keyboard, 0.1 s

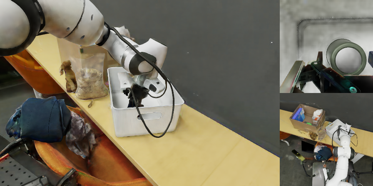R -19 506 611, -29 96 -6, -19 0 98, 80. Camera 549, 2 54 84, 100 -5 0

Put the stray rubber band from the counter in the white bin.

> r16 x1
